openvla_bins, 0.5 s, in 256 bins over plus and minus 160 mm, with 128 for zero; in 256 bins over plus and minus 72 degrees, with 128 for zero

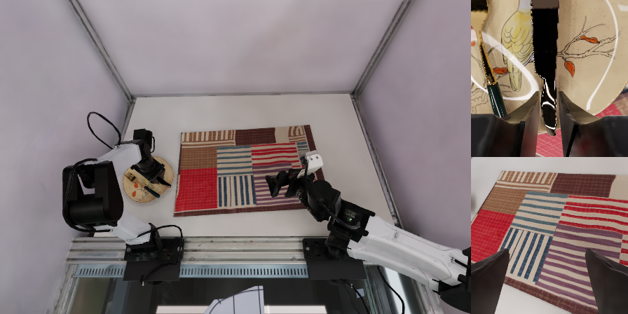R 148 55 738, -43 -63 65, 90 -21 38, 84. L -312 86 919, -17 36 91, 58 -71 39, 17. Camera 860, -3 -50 -86

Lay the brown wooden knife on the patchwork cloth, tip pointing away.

128 128 128 128 128 128 255 128 110 95 147 127 133 0
